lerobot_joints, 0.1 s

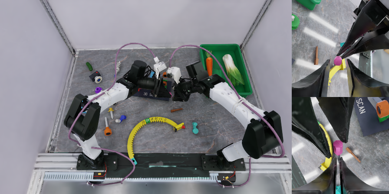R joints 27 85 68 -38 -31 -20, 276 -76 161, 19 68 -71, 86 -46 -21, 4. L joints -32 101 68 3 53 -13, 291 -48 178, 1 -95 -30, -78 -19 60, 29. Camera -149 24 948, 48 4 -88, 1 -100 -4
{"right_j1.pos": 27.3, "right_j2.pos": 85.4, "right_j3.pos": 67.7, "right_j4.pos": -37.6, "right_j5.pos": -30.5, "right_j6.pos": -20.0, "right_grip.pos": 5, "left_j1.pos": -32.0, "left_j2.pos": 101.0, "left_j3.pos": 67.5, "left_j4.pos": 3.3, "left_j5.pos": 52.6, "left_j6.pos": -13.4, "left_grip.pos": 36}

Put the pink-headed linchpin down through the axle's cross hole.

{"right_j1.pos": 27.3, "right_j2.pos": 85.4, "right_j3.pos": 67.7, "right_j4.pos": -37.6, "right_j5.pos": -30.5, "right_j6.pos": -20.0, "right_grip.pos": 0, "left_j1.pos": -32.0, "left_j2.pos": 100.9, "left_j3.pos": 67.6, "left_j4.pos": 3.7, "left_j5.pos": 52.3, "left_j6.pos": -14.8, "left_grip.pos": 36}
